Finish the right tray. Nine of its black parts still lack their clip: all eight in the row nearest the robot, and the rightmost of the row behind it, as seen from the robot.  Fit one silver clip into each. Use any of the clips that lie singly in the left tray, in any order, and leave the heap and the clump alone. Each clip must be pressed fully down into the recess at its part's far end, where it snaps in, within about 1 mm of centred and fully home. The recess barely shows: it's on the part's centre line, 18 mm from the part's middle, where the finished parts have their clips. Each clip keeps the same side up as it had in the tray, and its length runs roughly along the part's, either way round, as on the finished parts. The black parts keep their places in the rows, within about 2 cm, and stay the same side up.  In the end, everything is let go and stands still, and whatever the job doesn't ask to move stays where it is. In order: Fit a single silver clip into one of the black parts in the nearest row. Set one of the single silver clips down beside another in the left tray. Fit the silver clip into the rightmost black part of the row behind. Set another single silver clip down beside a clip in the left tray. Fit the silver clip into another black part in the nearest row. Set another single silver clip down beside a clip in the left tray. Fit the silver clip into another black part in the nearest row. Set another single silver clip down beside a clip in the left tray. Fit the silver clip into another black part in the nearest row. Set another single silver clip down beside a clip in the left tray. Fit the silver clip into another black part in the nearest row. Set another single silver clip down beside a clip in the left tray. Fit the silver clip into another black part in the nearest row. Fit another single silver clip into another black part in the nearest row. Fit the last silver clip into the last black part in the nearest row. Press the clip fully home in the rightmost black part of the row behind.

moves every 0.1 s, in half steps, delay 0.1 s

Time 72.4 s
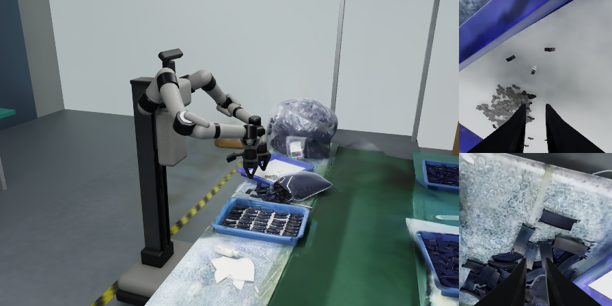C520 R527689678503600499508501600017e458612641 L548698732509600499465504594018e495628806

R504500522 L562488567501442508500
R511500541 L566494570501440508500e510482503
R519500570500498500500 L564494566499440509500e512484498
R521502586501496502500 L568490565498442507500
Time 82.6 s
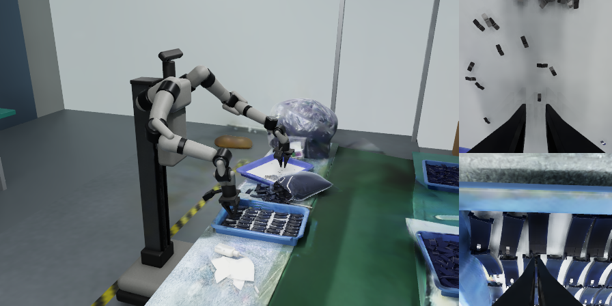C520 R506701607515599495527501596002e431616627 L573704748500600500409500542018e502624797

hold
hold
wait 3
R502504499 L496502501
R502508499 L492504503
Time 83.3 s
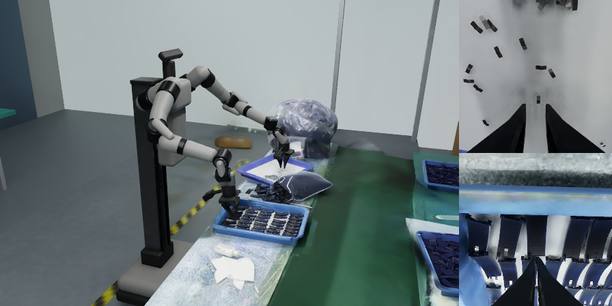C520 R506702607515599495528501596002e431617628 L573705748500600500409499542018e502624797

R503510503 L492506503
R504510505 L495506504
R503510503 L499506503
R503508501 L499506503
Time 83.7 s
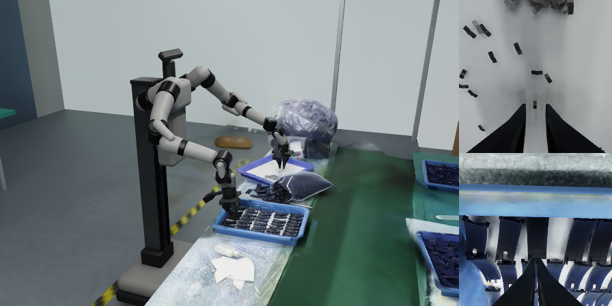C520 R507704607515599495528501596002e432618628 L572706747500600500409499542018e502624797

R503508503 L501506502
R503510503 L501508504
R501508504 L501506502
R501508502 L499504498
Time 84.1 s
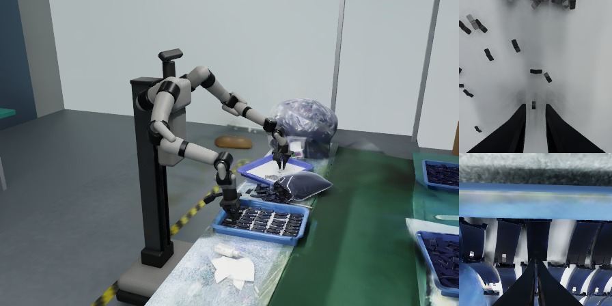C520 R507705607515599495528501596002e433619629 L571707748499600501409499542018e502625797

R503510501 L500504500
R503510503 L500504500
R502508506 L500506500
R501506504 L502504499
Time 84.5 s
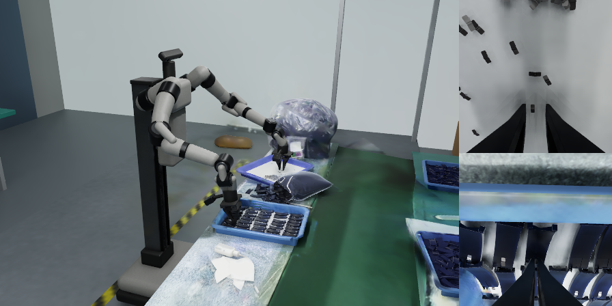C520 R508706607515599495528501596002e433620629 L571708748500600501409499542018e501625797

R501506502 L502504499
R499504503 L499504498
R499502504 L499504498
L500504500
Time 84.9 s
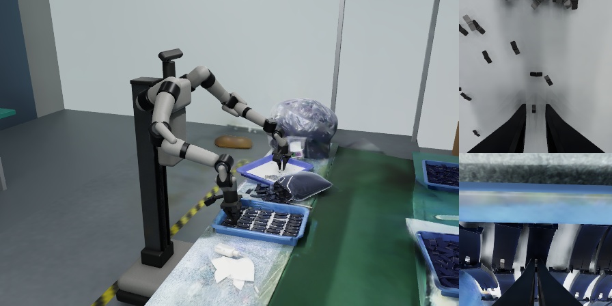C520 R508707607515599495528501596002e434620629 L572708748500600501409499542018e502625797

hold
L498504501
L498504501
L498504501
L498504501
L497504499
hold
L498504501
hold
L498504501
R499500498500500500510 L497504499498500501488
R499498498500500500510 L498504501498500501488
R500484494500500500507 L496506501501500502495
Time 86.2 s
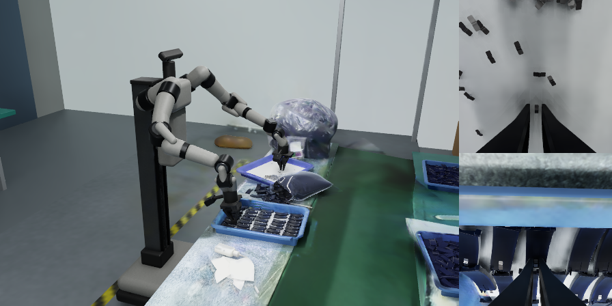C520 R507707607515599495528501596010e433619629 L572708748501600500409501542002e502625797

R498468490 L497504503
R499442498 L494504502
R506422504498498501500 L494506502
R514420522496494501500 L494490502
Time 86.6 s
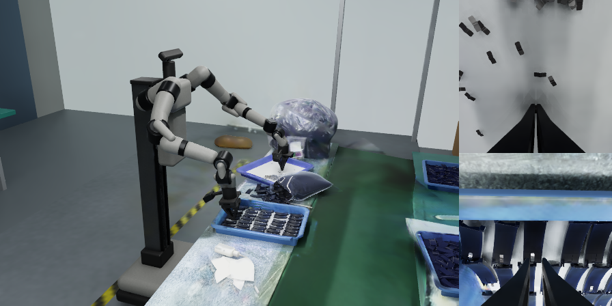C520 R507700609514599497527499596011e432616628 L572708748501600500409501542002e501625797

R518428538496492501500 L494476502
R524450559499492503500 L490466497501512502500
R521470569498492505500 L490462495500520500500
R523484577498490505500 L475464484500538500500
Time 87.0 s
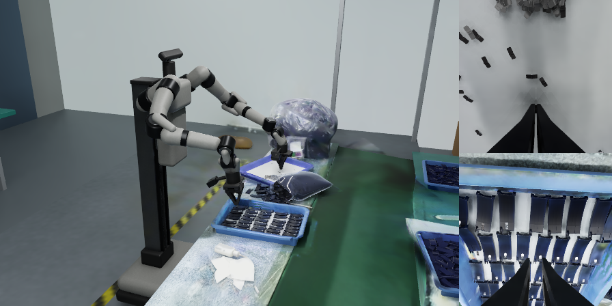C520 R510691620511599496524501597011e433611627 L570705747500600500412500548002e501623799

R530486583501490502500 L460468476500550500500
R533486580501490502500 L441478466502556499500
R532488578498492501500 L435482462502558499500
R535488579498492501500 L433486456502560499500
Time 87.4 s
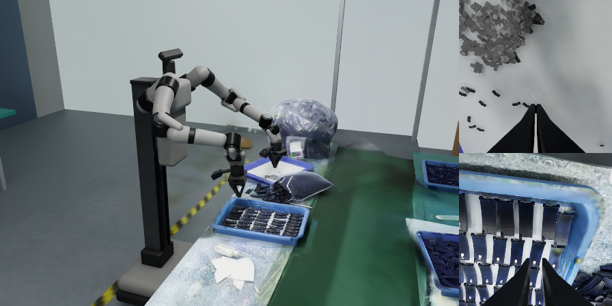C520 R513690635508600498518501598011e437610628 L560702740499600499434500575002e500620802

R533488580499492503500 L436490457501558497500
R535488579500492500500 L441496460501558497500
R536488576500492500500 L446502462499560498500
R532492576499492503500 L463506469499550498500
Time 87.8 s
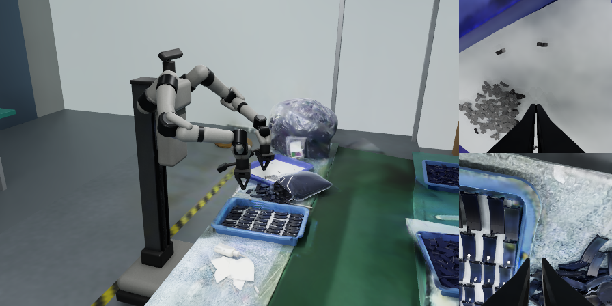C520 R518690652506600499513500599011e444611632 L545702732499600501472499596002e500619803

R533492580499492503500 L472512470499542498500
R534490581500492500500 L488514483499526498500e500518489
R533490580500494500500 L495512491499516498500e499518492
R529492568 L501510497499506498500
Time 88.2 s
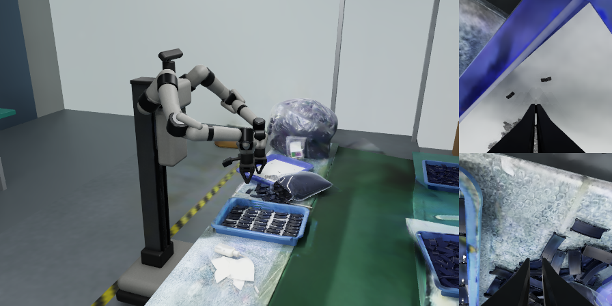C520 R523690668503600500507500600011e452612636 L540705727500600501498499600002e501621800

R526492559 L500508500
R517492530 L504504499
R509492507 L506502498
R507494491 L504498499
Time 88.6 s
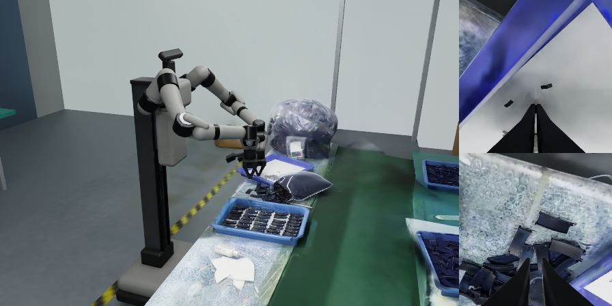C520 R526689679503600500506499600011e457613640 L539708727500600501499499600002e500623799

R505496492 L504496499
R505496492 L504494501
R505494492 L504494499
R504496494 L504494499
R503498497 L506496500
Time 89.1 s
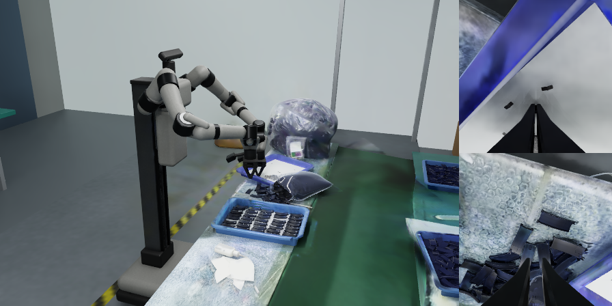C520 R527689678503600500506500600011e457613640 L539708727500600501499499600002e500623799

L504496501
hold
hold
hold
R500498500500498500507 L500500500500500500517
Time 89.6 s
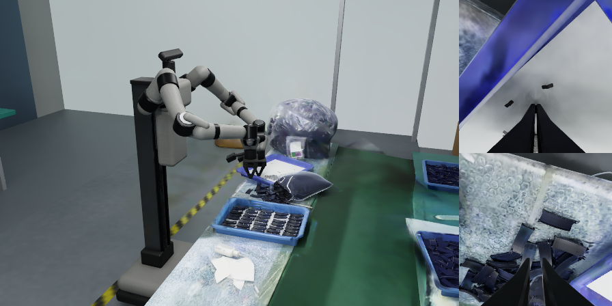C520 R527689678503600499506500600011e457613640 L539708727500600500499500600002e500623799

R500500500500498500507 L500498500500500500517
R500500500500498500505 L503488501500490500510
L505478502501478502500
L517472513501458502500
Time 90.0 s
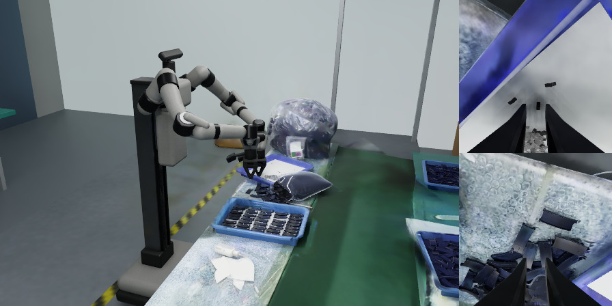C520 R527689678503600499506501600017e457613640 L539706726499600499493501600017e500622801

L529468521502444499500
L541470532504438499500
L545478537503436501500
L550484539501436504500
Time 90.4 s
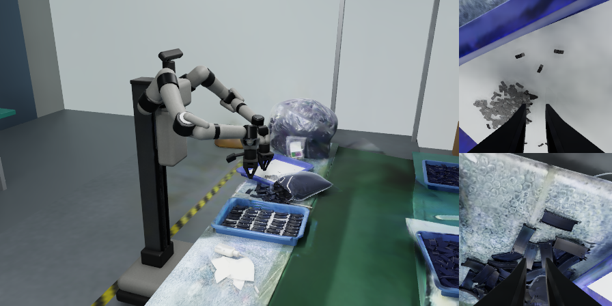C520 R527689677503600499506501600017e457613640 L547699730501600499456501590017e499620803

L550490539501436504500
R506500521 L551492535501436504500
R511500541 L551496535501436504500
R517498570 L549496529501436504500
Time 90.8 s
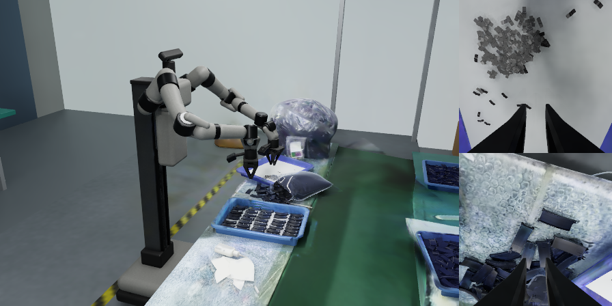C520 R528689681503600499505501600017e460614642 L561696739501600500416501555017e500621802

R519500587501498502500 L549496529501436504500
R526498608 L543496525499446503500
R532496623501496502500 L539494520499456503500
R531500633503494501500 L531494514499470503500
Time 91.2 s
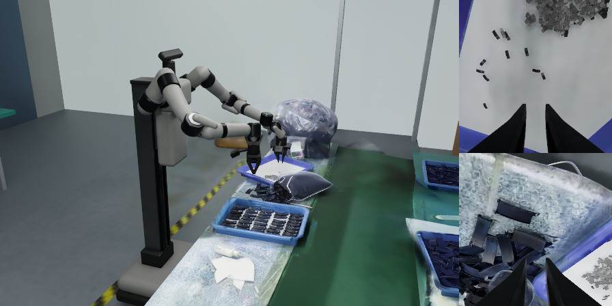C520 R533690700502600498504501600017e468617652 L571695745501600501402501518017e502623798

R531504633 L527494509499482503500
R524528615501498502500 L514496503499492503500e511484490
R515552599501496504500 Le509480495
R505564566 L501496497
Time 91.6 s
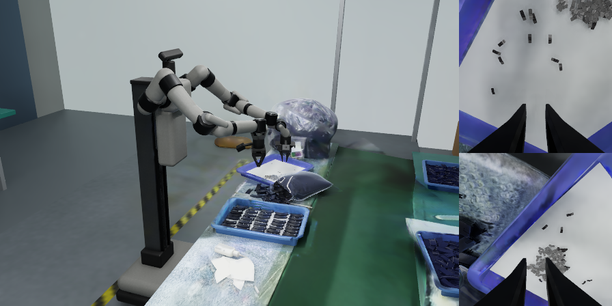C520 R539692720502600498502502600017e476620666 L574695746499600500400499510017e503623795

R499562545503496503500
R500546523
R497534514
R498516511
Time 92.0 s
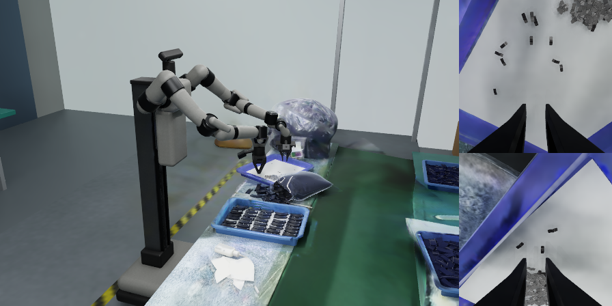C520 R540704726501600497500503600017e479625676 L575694746500600500400500510018e504622795

R496506508
R498502507
R498502505
R498502505
R496502506
R497502503
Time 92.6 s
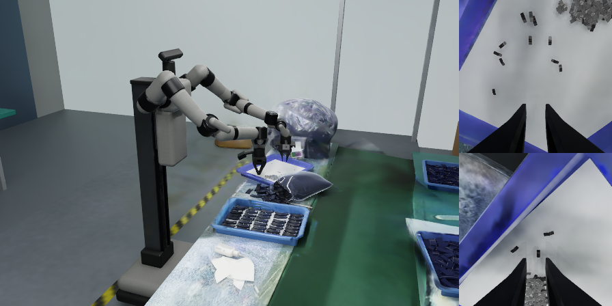C520 R540705727501600498500502600017e479625677 L574695746499600500400499510018e504622795

hold
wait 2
R499506503
R499510503
R501510502
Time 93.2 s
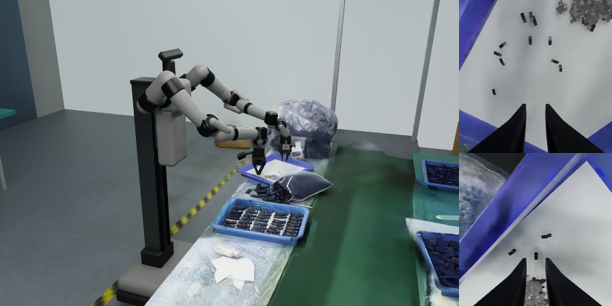C520 R539706727500600499500501600017e479626677 L574695746499600500400499510018e504622795

R501508502
R502506499
R502506499
R502506499
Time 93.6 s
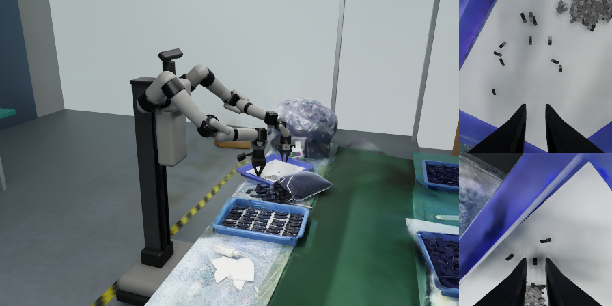C520 R539707727501600499500501600017e479626678 L574695746499600500400499510018e504622795

R501504502
R501504502
R500504500
R499504498
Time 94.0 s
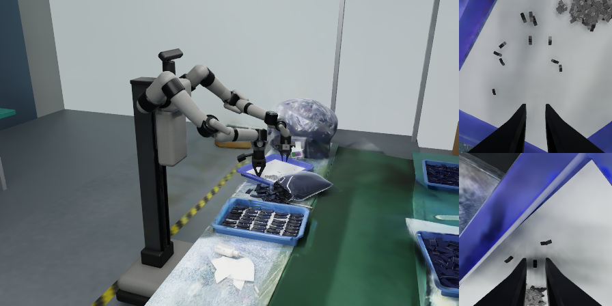C520 R539708727501600499500501600017e479627678 L574695746499600500400499510018e504622795

hold
hold
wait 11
R500504500501500502488
R500504500501500502488
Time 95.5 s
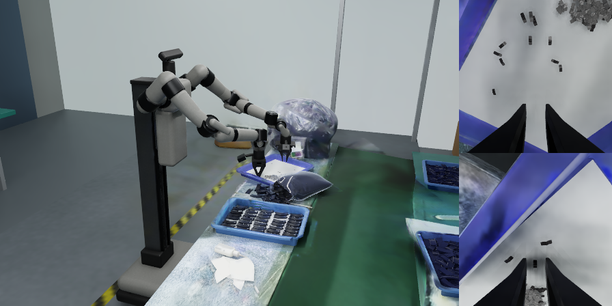C520 R540708728500600500500500600011e479627679 L574695746499600500400499510018e504622795

R500500500500500500495
R500500500500500500505
R497500499500500500505
R497502497500500500505
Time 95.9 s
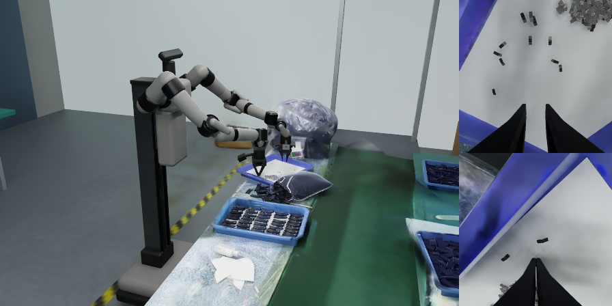C520 R540708728500600500500500600001e479626679 L574695746499600500400499510018e504622795

R499502496500500500505
R497502497501500502505
R497500499501500502505
R499500498500500500505
R499500498500500500505
R499488498500500500505
R499474498498500501505
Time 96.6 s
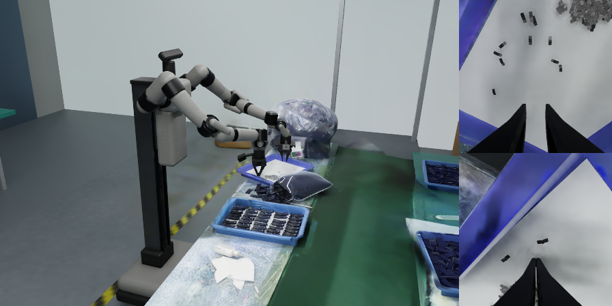C520 R539708728500600501500499600001e479627679 L574695746499600500400499510018e504622795

R503478497497500499505
R512484498499500496505
R508494497497502499505
R506494498497502499505
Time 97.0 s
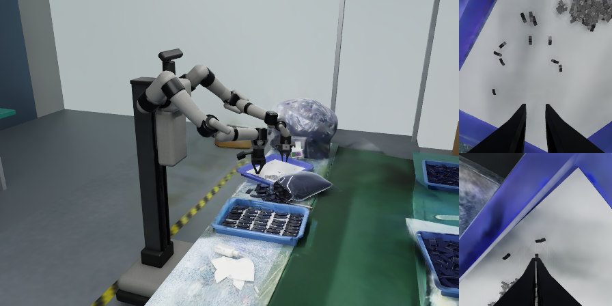C520 R538706728499600502500498600001e479626677 L574695746499600500400499510018e504622795

R508494499499500498505
R508494499499500496505
R506496498497500499505
R504496501499500498505
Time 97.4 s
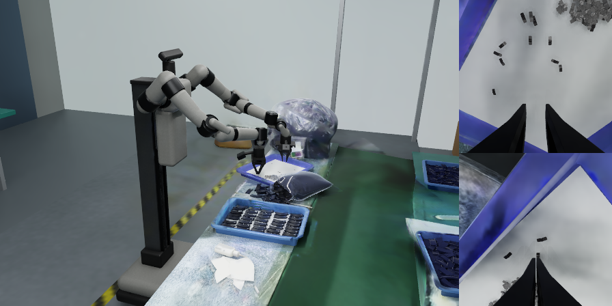C520 R539705728499600501500499600001e479626677 L574695746499600500400499510018e504622795

R501496502499500498505
R500498500500500500505
R499500498500500500505
R500500500500500500505
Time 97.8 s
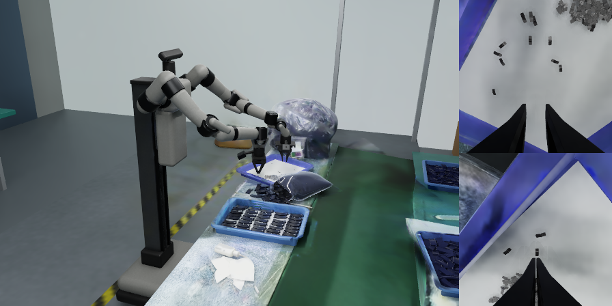C520 R539705728500600501500499600001e479626677 L574695746499600500400499510018e504622795

R500500500500500500505
R498504501500500500518
R494506502500500500518
R494510502500500500510
R496514501
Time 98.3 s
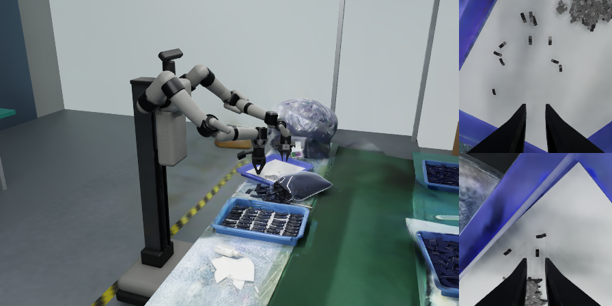C520 R539705728500600500500500600017e479626677 L574695746499600500400499510018e504622795

R496514501
R496514506
R498512505
R496510506
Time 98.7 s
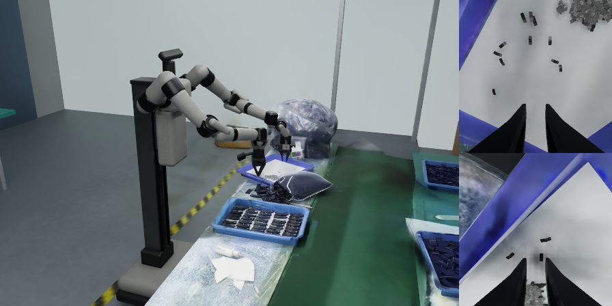C520 R539707727501600499500501600017e479626677 L574695746499600500400499510018e504622795

R496508508501500502500
R498508507
R496508508
R496508508
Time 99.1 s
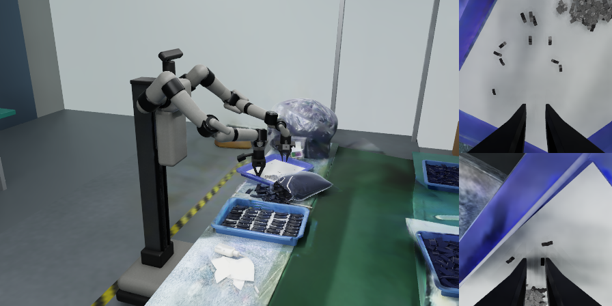C520 R539708727500600498500502600017e479627678 L574695746499600500400499510018e504622795

R496506508
R496506506
R496506506
R496506506
R496506506
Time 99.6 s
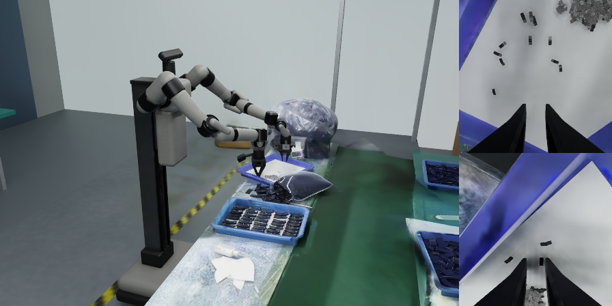C520 R539708727500600498500502600017e479627679 L574695746499600500400499510018e504622795

R496506506
R496506506
R495504504
R495504504
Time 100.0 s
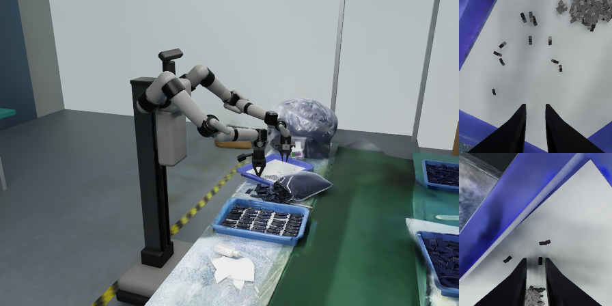C520 R539708728500600499500501600017e479627679 L574695746499600500400499510018e504622795

R495504504
R495504504
R495504504
R495504504
R495504504
R495504504
R495504504503500501488
R495504504503500501488
R496504499
R498502494
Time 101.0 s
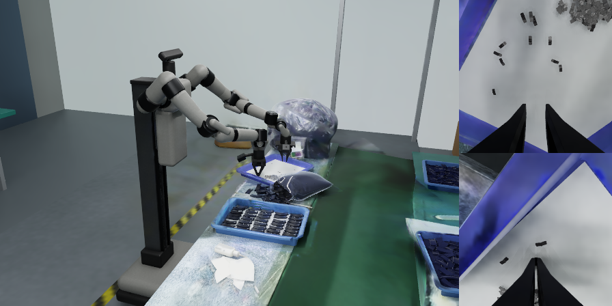C520 R539708728500600500500500600002e479627679 L574695746499600500400499510018e504622795

hold
hold
R499486496
R499470496
R504476492
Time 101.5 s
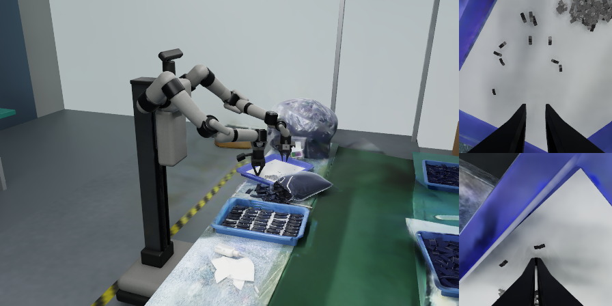C520 R537707729498600502500498600002e479627678 L574695746499600500400499510018e504622795

R512484491
R510492492
R508492493
R508492493
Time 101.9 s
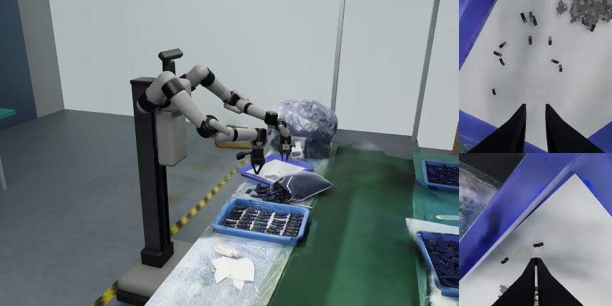C520 R538706728499600501500499600002e478627677 L574695746499600500400499510018e504622795

R507492495
R504496499
hold
hold
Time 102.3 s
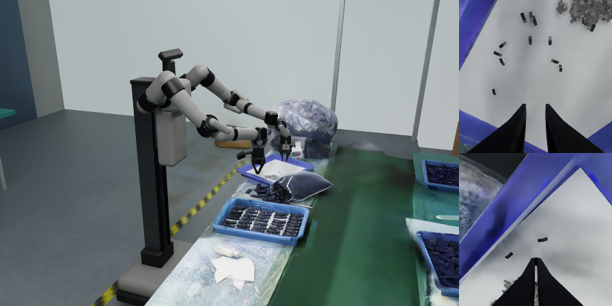C520 R538705728499600500500500600002e478626676 L574695746499600500400499510018e504622795

hold
R501478497499502498500
R501458496
R496440478499504496500
R493436458497508497500
R483450417497510497500
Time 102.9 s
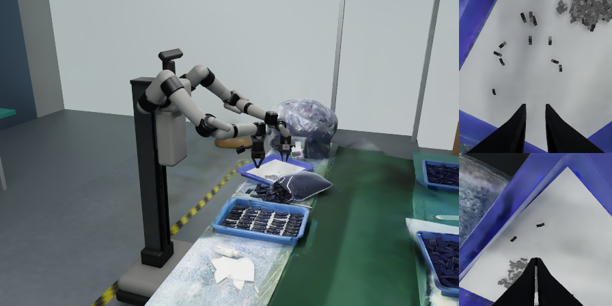C520 R538695727501600501502499600002e477623670 L574695746499600500400499510018e504622795

R476462387497510497500
R469488367495510498500
R469502367495510498500e443468414 Le504486499
R469504373499510498500e440470424 Le504486499
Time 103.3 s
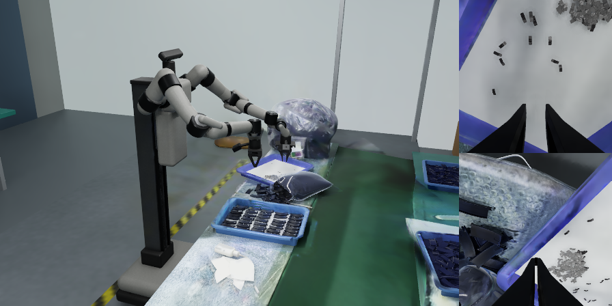C520 R532688703504600499509501600002e467617651 L574695746499600500400499510018e504621795

R470500375499510496500 L503496501
R470502375499508496500 L503496501
R468504376499508496500
R467504378499508496500
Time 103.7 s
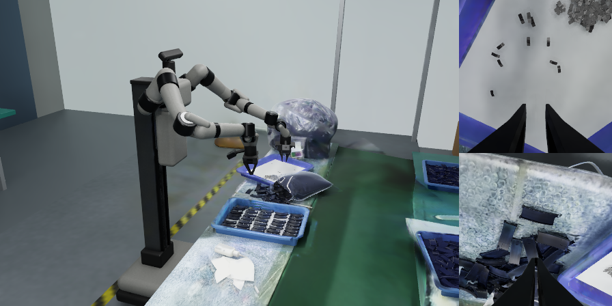C520 R527687679507600497516502599002e455612639 L574695746499600500400499510018e504620795

R463508379501508497500
R461510380502508499500
R460508378500508500500e440498471
R460508383499508498500e444502474
